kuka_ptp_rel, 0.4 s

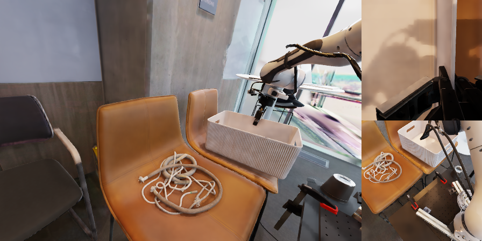R joints -18 59 -24 -68 33 119 122, 647 -389 94, 8 15 -99, 16 -98 -13, 5. Camera 426 483 407, 62 -67 -41, -69 -71 12

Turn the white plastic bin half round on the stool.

PTP_REL {A1 0.41, A2 -0.17, A3 -0.33, A4 -0.53, A5 0.09, A6 0.45, A7 0.04}
GRIP(0.0)
